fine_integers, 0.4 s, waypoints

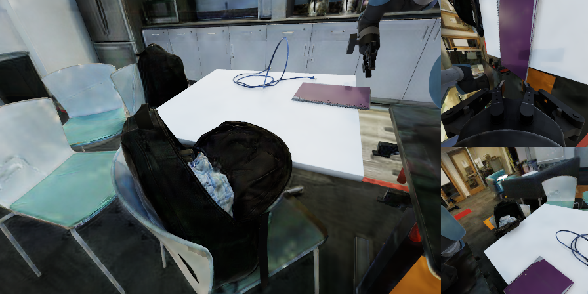R 246 -532 73, -14 81 -57, 0 -57 -82, 43. Camera 381 532 369, 40 -71 -57, -89 -44 -8
24591,-53169,7303,-21762,-781,1538,4259

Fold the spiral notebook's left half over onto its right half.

24616,-52442,9684,-21728,-1029,1983,6588
